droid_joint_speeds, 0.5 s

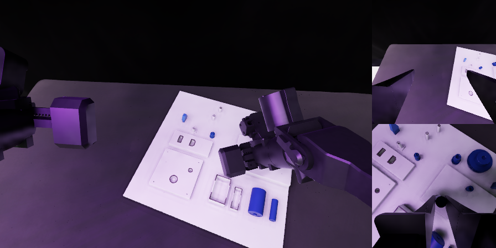R joints 18 102 71 -31 0 0, 405 -114 71, 44 15 -89, 32 -95 0, 14. L joints -1 70 75 -44 0 0, 354 245 279, 77 -1 -64, -2 -100 0, 86. Camera 153 27 540, 58 4 -82, 6 -100 0

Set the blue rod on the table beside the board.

[-0.51, -0.40, -0.47, 0.06, 0.00, 0.01, 0.86, 0.00, 0.00, 0.00, 0.00, 0.00, 0.00, 0.00]
